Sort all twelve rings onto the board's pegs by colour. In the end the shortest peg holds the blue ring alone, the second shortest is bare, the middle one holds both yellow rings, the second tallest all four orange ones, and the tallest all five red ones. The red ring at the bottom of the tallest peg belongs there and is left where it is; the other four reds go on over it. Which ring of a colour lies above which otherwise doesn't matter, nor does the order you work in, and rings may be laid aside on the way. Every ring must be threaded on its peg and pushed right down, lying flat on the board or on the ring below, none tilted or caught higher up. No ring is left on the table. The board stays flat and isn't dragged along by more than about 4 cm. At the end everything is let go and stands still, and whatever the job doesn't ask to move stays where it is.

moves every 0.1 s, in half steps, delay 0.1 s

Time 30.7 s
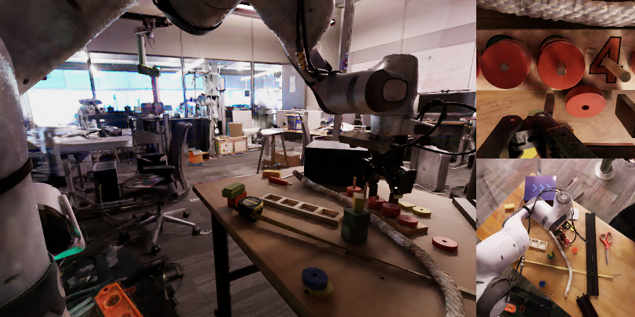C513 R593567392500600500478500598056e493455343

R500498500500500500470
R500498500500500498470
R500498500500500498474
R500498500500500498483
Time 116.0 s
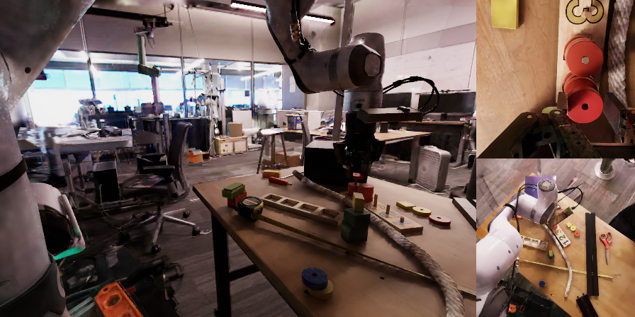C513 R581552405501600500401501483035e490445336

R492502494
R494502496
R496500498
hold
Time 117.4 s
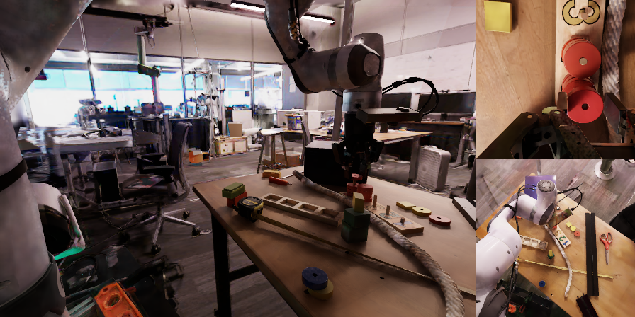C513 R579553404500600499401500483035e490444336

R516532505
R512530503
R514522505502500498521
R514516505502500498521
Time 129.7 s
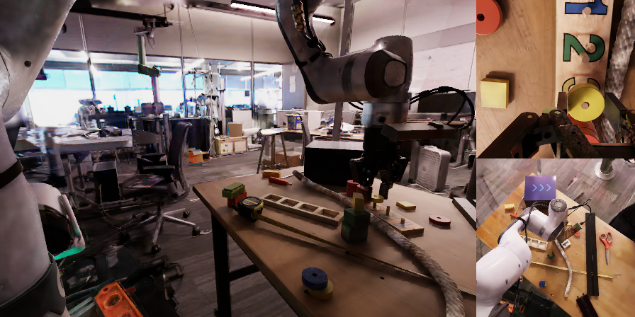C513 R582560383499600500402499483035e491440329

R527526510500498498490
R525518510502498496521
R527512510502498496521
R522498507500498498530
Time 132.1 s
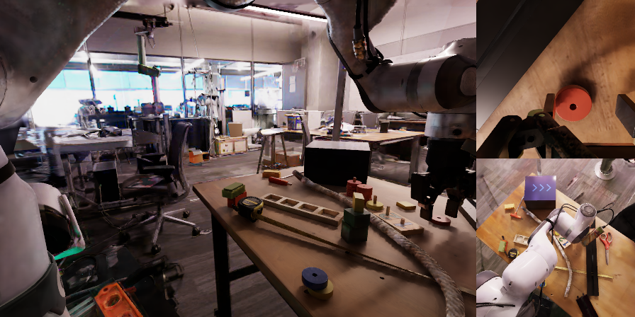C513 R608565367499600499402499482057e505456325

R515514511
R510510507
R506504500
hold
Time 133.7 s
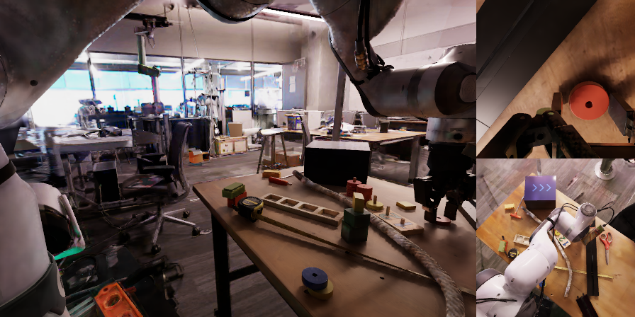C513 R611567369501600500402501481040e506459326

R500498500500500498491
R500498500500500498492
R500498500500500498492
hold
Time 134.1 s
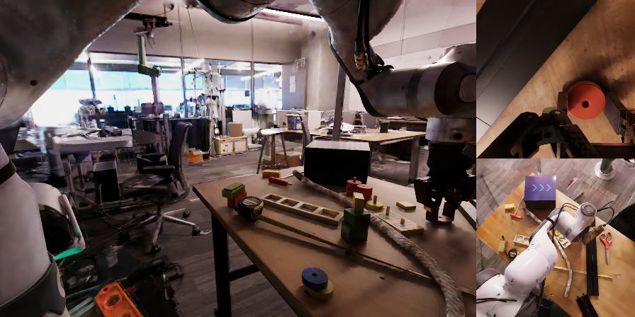C513 R611567369502600500402502481035e506459326

R498484498500500502490
R496470498
R496440498
R494416496
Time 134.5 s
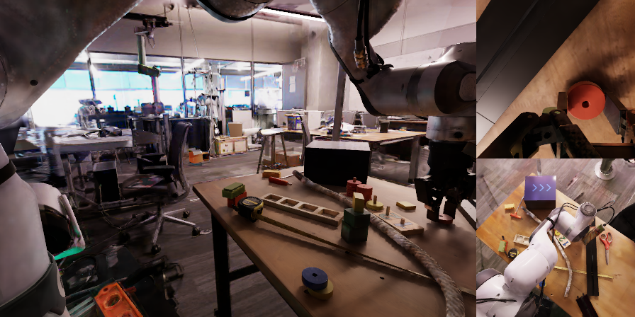C513 R612566370503600501402503481035e505458326

R490398495
R490388495
R484390503
R479394509
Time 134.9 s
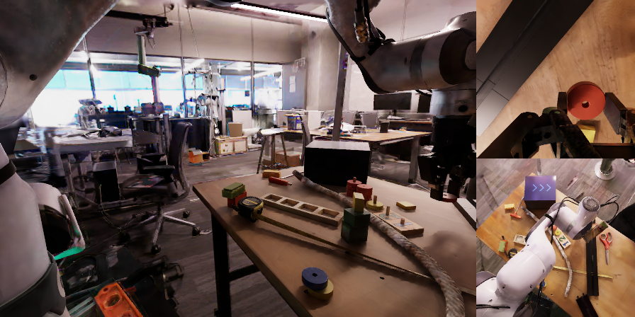C513 R611552370503600501402503481035e503453325

R449422543
R424450574
R396478600498502506490
R377496613496502506490
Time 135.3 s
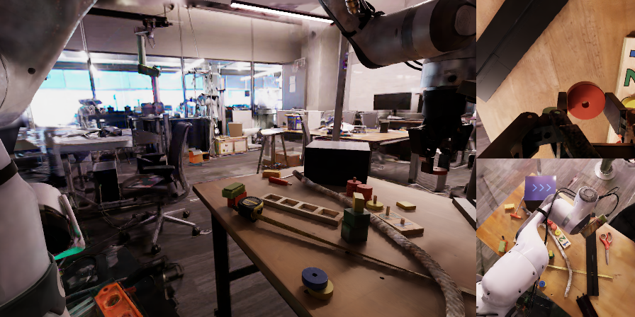C513 R606540376503600502402503480035e498447326

R373500613496504504490
R377500609
R394508592
R409518579
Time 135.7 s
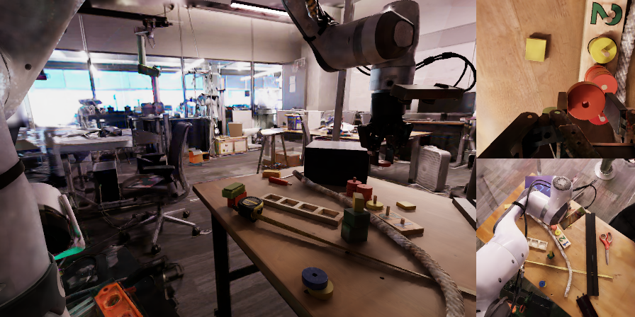C513 R588541396500600501402500480035e491442332

R443536543
R473550516
R494544496
R507534490
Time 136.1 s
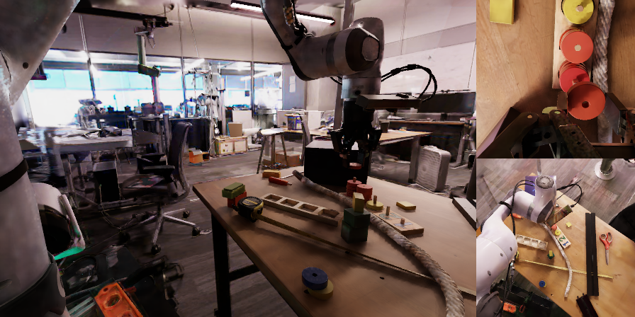C513 R577545404499600501402500480035e487441335

R510524495
R512518499
R514514499
R514512501
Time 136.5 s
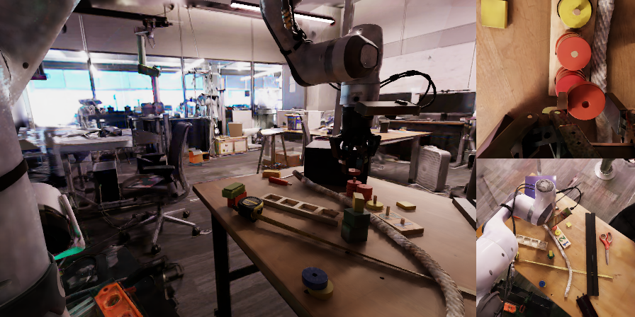C513 R577548403499600501402500480035e487441334

R514510501
R514508501
R514508501
R512508503
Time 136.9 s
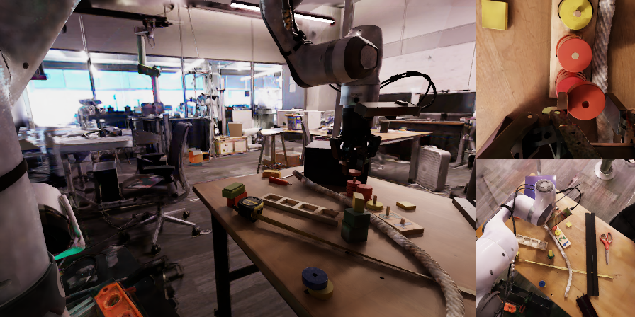C513 R577549403500600500402500481035e487441335

R510506505
R508502506
R508498506
R506496504
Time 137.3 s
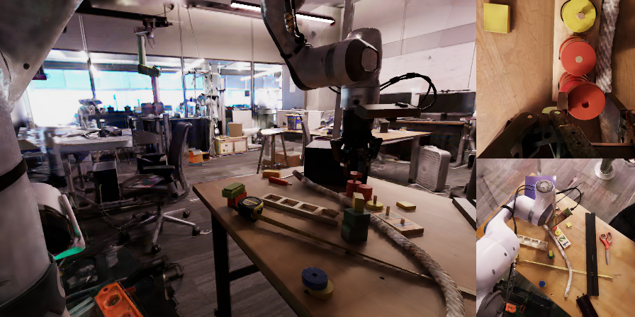C513 R578550403501600499402501481035e488442334

R502498502
hold
hold
R496500498
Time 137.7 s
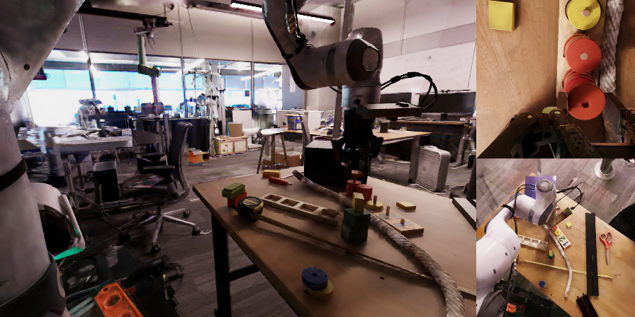C513 R579550403501600500402501481035e489442335

R496498498
R496498498
R496498498
hold
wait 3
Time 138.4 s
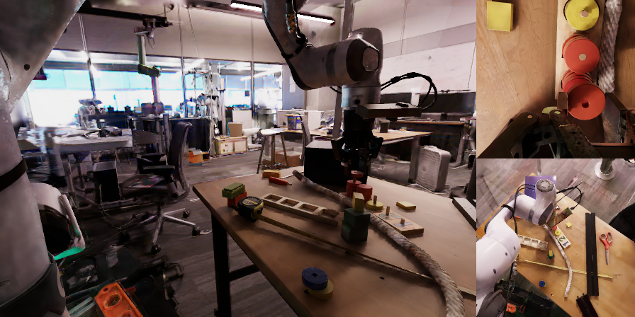C513 R579550403501600500402501481035e489442335

R498500500
R498502498
R498504498
R498506498
R498508498
R498508498
R500510500
R500512500
R502512500
R504514502
R504510502
R504508502
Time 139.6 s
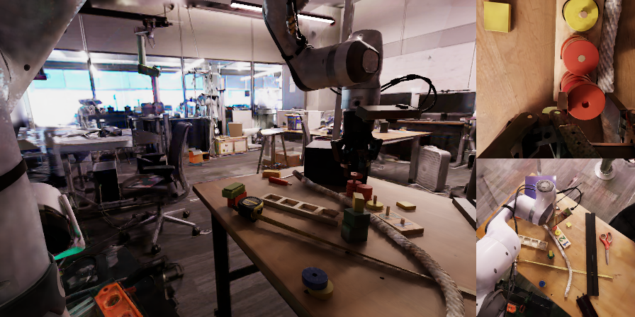C513 R578551403500600499402500481035e489443335

R504508502
R504508502
R504508502
R504508502
R504508502
R504508502
R504508502
R504508502
R504508502
R504508502
R502508500
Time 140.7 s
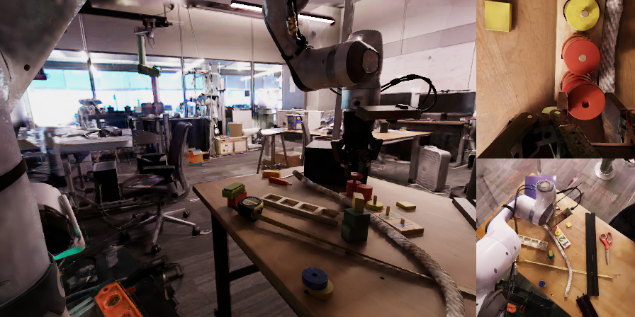C513 R579551403501600500402501481035e489443335

R502506500
R500496500
R502484500
R500484498
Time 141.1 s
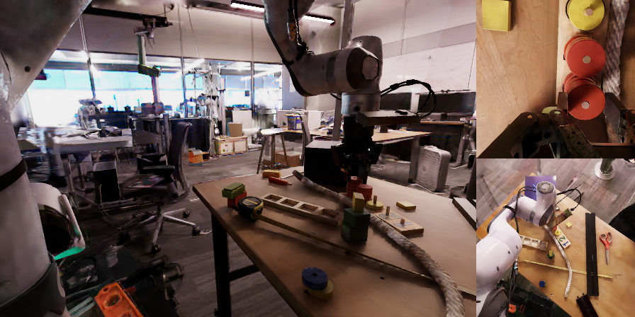C513 R579554404501600500402501481035e490444336

R498486498
R496488496
R494490494
R492492494
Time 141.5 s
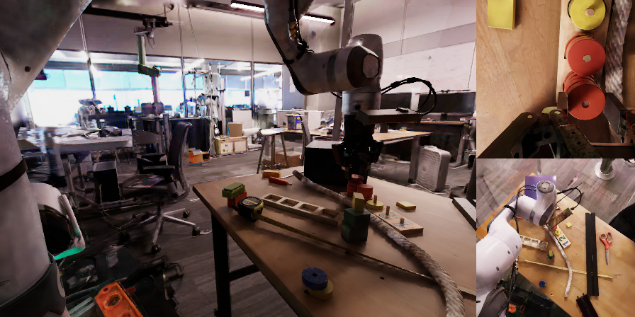C513 R580553404502600500402502481035e490444335

R492492494
R492494494
R494498494
R494500496
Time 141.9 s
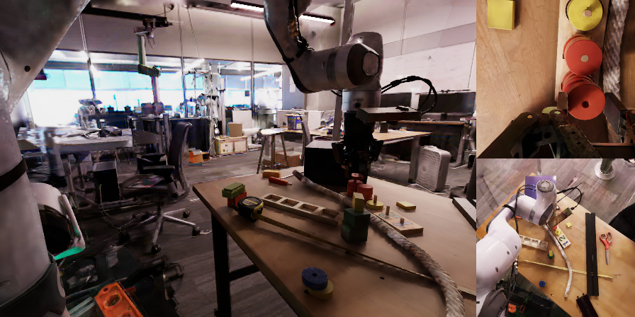C513 R579552404501600500402501481035e489444335

R496502496
R496504496
R502506500
R508508504502498500490
R510512507
R512516507
R510516505
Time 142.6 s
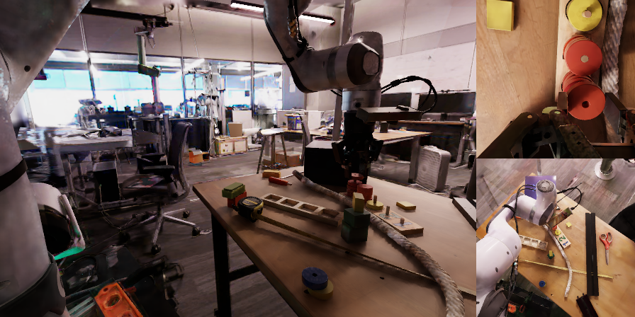C513 R579552404501600500402501481035e489443335

R510518505
R510516505502500500521
R510512505502500500521
R504498502500500502530
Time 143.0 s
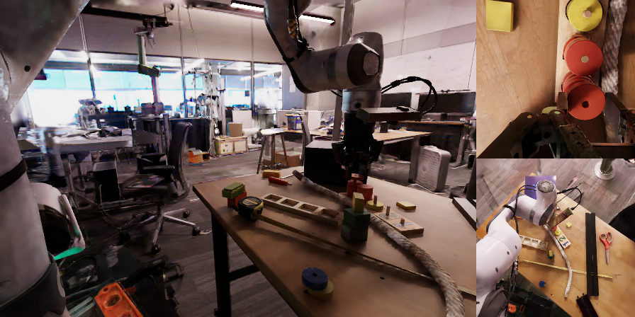C513 R579552403501600499402501481040e489443335

R500482500498500504521
R498452500500500504512
R500422500
R486424467504500496500
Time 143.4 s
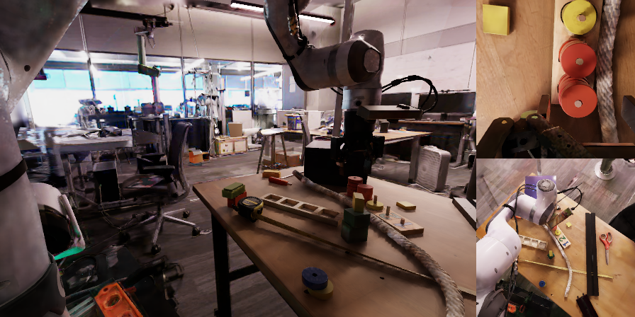C513 R578550402499600498402499481065e489442334

R468440434508500492500
R435468386506502494500
R404488352506502496500
R384498333504502496500
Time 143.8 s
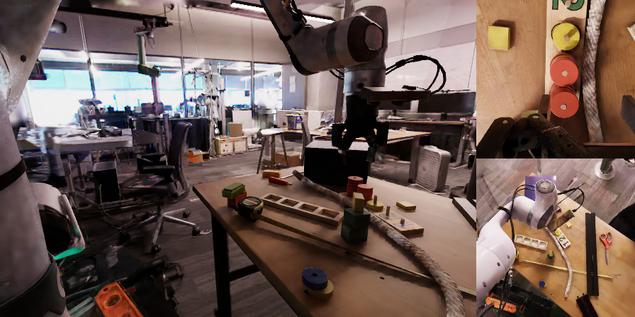C513 R575541393501600499402501482065e482433328

R372498326506502496500
R368494326506502496500
R368490328506502496500
R370488332506502494500
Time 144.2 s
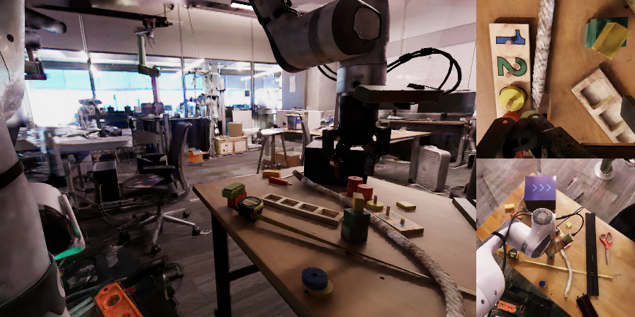C513 R559542367500600498401499483065e468421315

R373488334508502492500
R377486335506502492500
R381486335506502492500
R404508360505502490500
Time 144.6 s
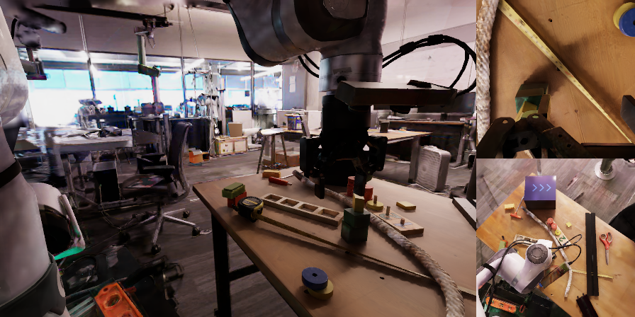C513 R541543341498600498401498485065e451413302

R424532387505502488500
R458558433505500488500
R486574469505500490500
R503564490502498494500
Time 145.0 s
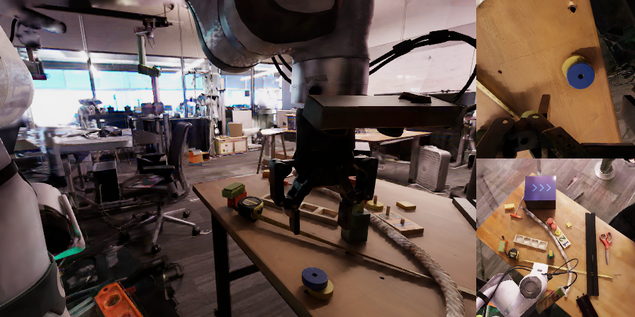C513 R527549325499600500401499487065e439412293

R510554497500498498500
R520532499
R526516502
R530504504
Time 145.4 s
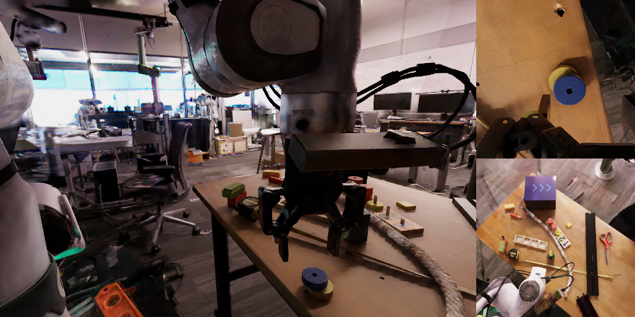C513 R524557323498600499401498486065e443412295

R532498506
R532496506502502494500
R528498506
R520500505
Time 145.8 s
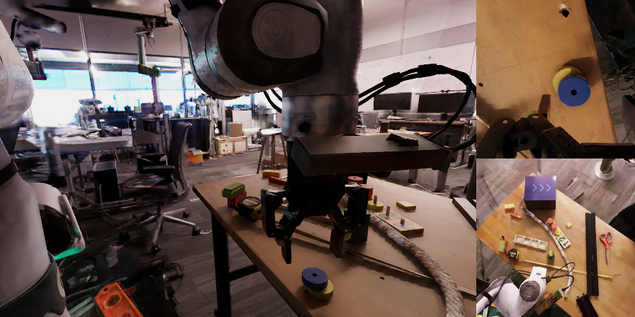C513 R526557323500600500401500486065e444412296

R512502503
R506502502
hold
hold
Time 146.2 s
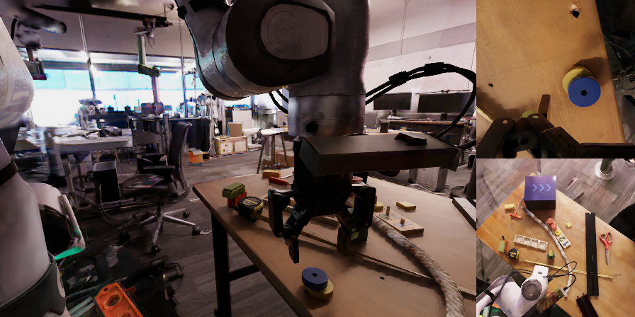C513 R528557323501600500401501486065e446412296

hold
R496498502
R496498502
R496498502
R496498502
R496498502
R496498502
R496498502
R502506502500498498500
R506514504500498496500
R504530502
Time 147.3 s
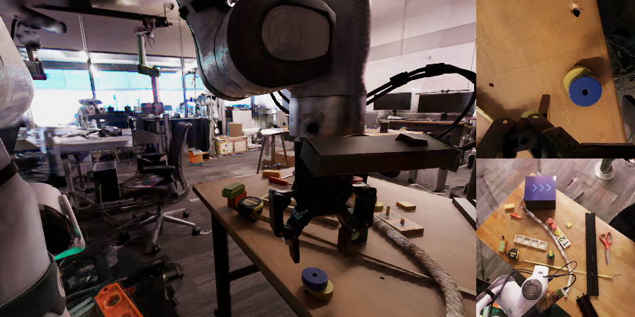C513 R528557324501600500401501486065e447412297

R498544500
R490550497500500502491
R486548495498500504491
R490536495498500504494
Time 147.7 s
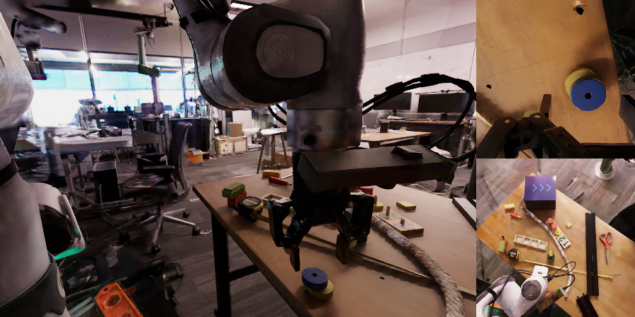C513 R528561324502600501401502486059e449413298

R494522498
R498512498
R500508500
R502506500
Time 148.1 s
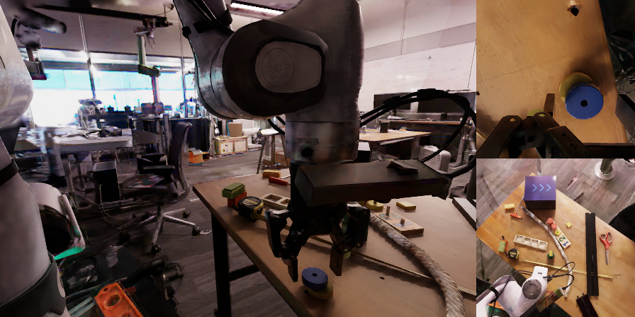C513 R527564324501600500401501486057e452413300

R502506500
R500506500
R500504500
hold
hold
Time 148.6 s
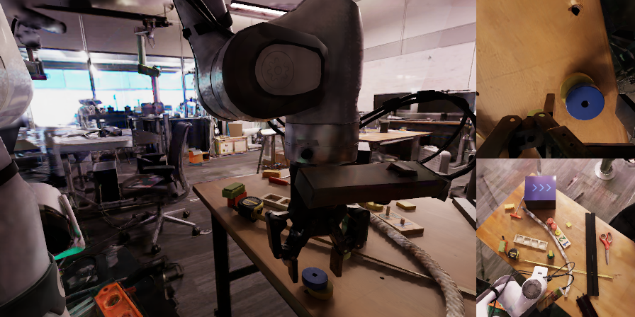C513 R527565324501600500401501486057e453413300

hold
hold
hold
R500500500500500500470
R500502502500500498470
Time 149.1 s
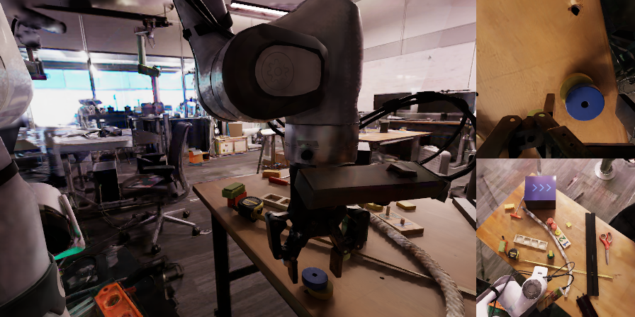C513 R527565324501600500401501486055e453413300

R500502502500500498473
R498502500500500498483
R496502500500500500491
R496502498500500500492
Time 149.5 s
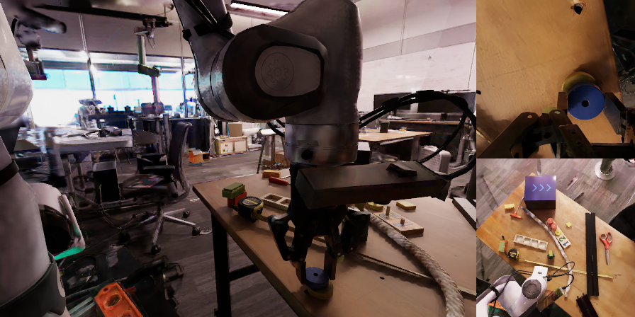C513 R527565324501600500401502485035e453413300

R496502498500500500492
R496502498
R496488498
R496472498500502502490
R494436498
R494398500
R504364504
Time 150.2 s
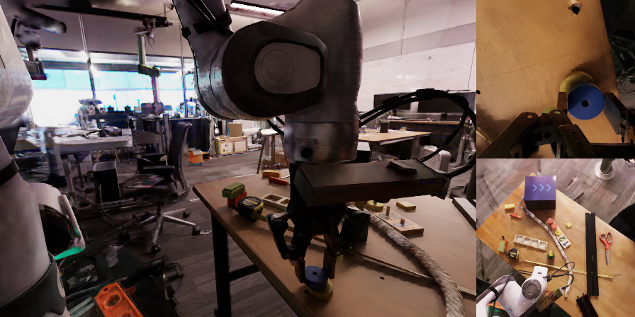C513 R527563324501600500401501486035e451413299

R514344509
R554364533
R589392555
R626436579
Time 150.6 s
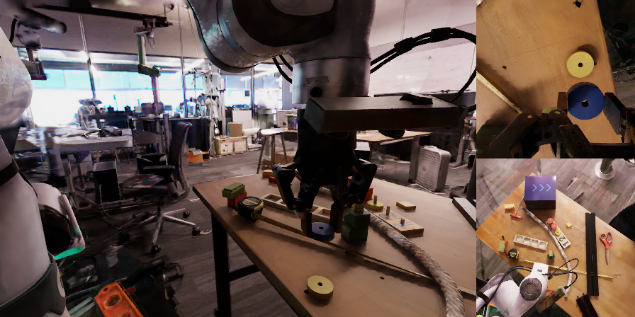C513 R531545327501600503401502486035e440412293

R649470597494500504490
R666496610494500508490
R676512616493500510490
R681516619493502510490
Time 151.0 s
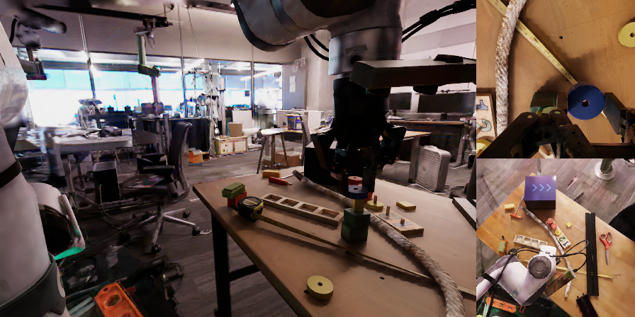C513 R552537342504600503401504486035e453414301

R681514621494502508490
R670528612496502508490
R656540605496502508490
R612566575498502508490
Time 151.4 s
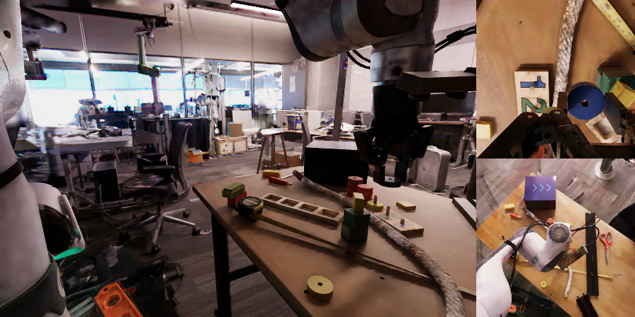C513 R573539356503600501401504485035e471421313

R573584548498502506490
R541590526498502506490
R523584515
R517558511
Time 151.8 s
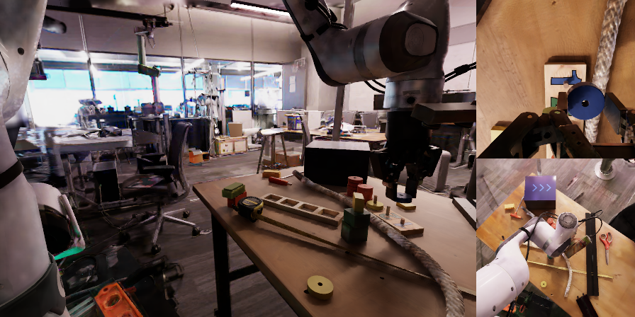C513 R582552362501600499401501485035e483430321

R515536511
R513516511
R513506511
R511500511
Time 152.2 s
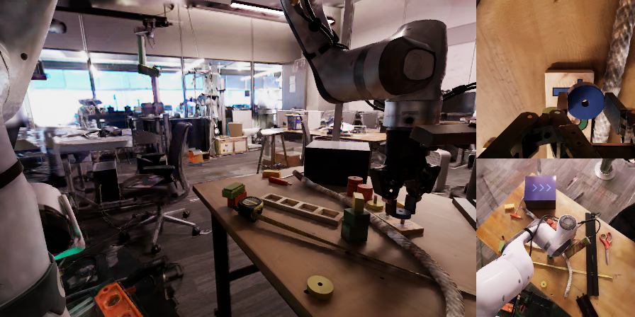C513 R583559362501600498401501485035e487434323

R511498511
R509498511
R509498511
R509498511
R509498511
R510500509
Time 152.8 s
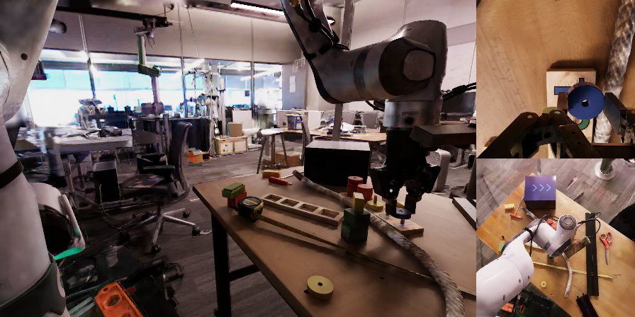C513 R583559363501600499401501485035e487434324

R506500502
hold
hold
hold
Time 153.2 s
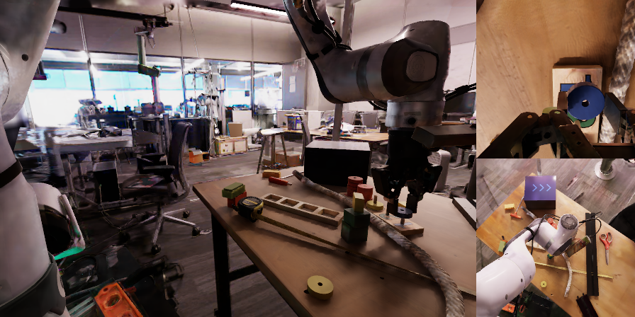C513 R585559363501600500401501486035e488435323

R496498500
R494498500
R496498500
hold
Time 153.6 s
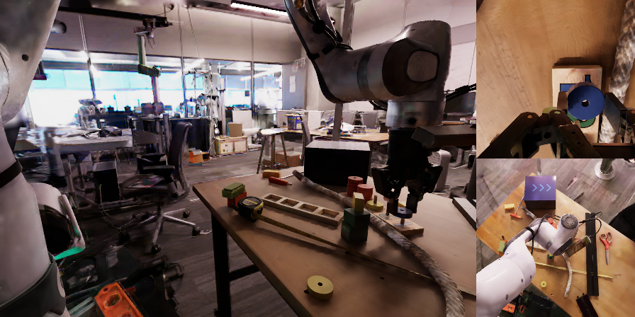C513 R585559363501600500401501486035e488435323

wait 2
R500502498
R502508498
R502510498
R504514498
R504514498
R504514498
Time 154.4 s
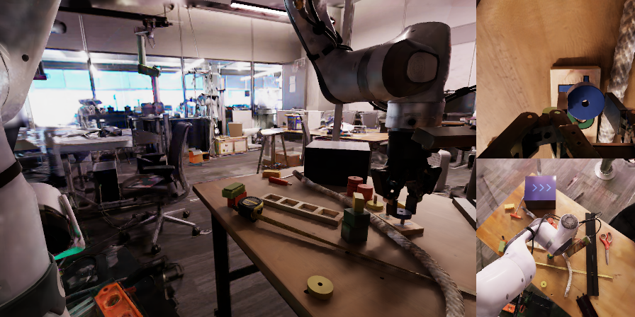C513 R584560363500600500401500486035e488435323

R506512500
R508512500
R510510503
R512510503
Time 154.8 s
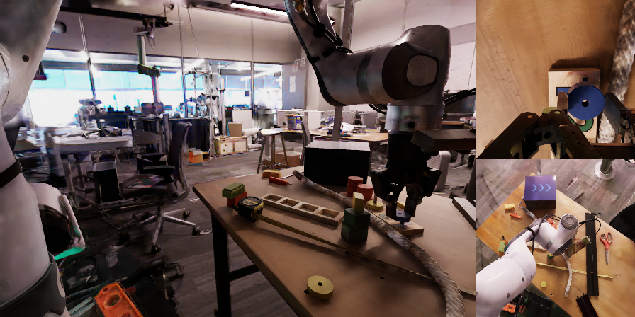C513 R584561363499600499401499486035e489436324

R512512503
R512512503
R510512503
R510512503
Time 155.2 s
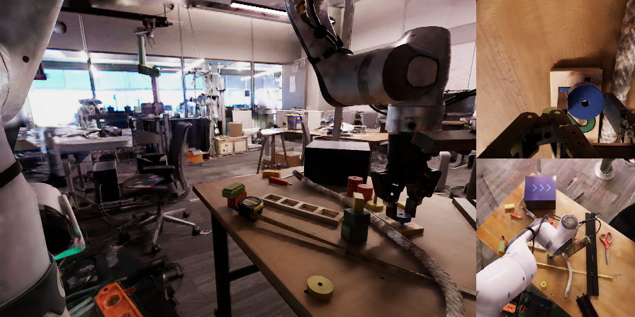C513 R585561363500600499401500486035e489436324

R508512500
R508512500
R508512500
R508512500
R506512500
R504512500
R504512500
R504512500
R502512500
R502512500
R502512500
R502512500
R502512500
R502512500
R506500496
R508488494
R510488493
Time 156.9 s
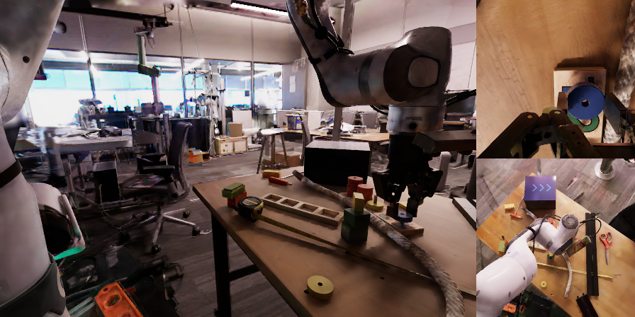C513 R585561364500600500401500487035e489437324

R508490492
R504492494
R502494496
R498496500
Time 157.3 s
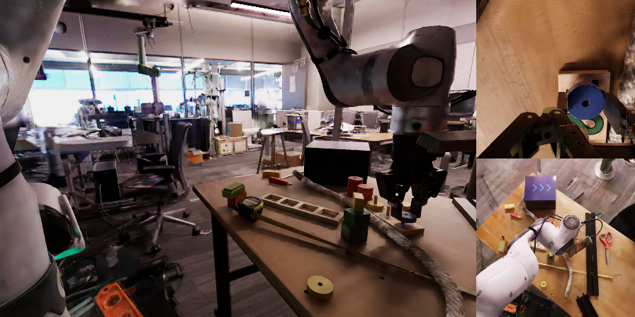C513 R587561363501600500401501487035e490437324

R496498502
R494500502
R494502504
R492504504
R492508504
R492508504
R492508504
R492508504
R492508504
R492508504
R492508504
R492508504
R492508504
R492508504
R492508504
R492508504
R492508504
R492508504
R492498504
R492488504
R492474504
R492462504
R490456501
R486448497
R486456493
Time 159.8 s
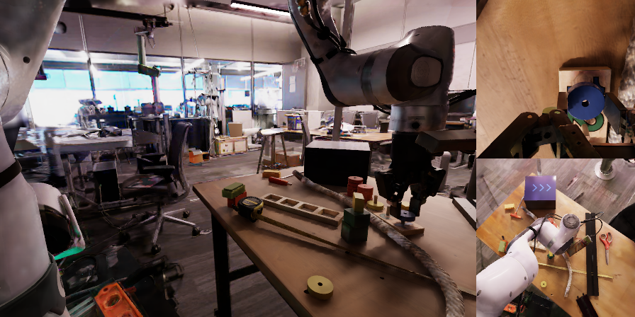C513 R587561364501600500401501487035e490437324

R484466491
R482476491
R481482489
R483486489
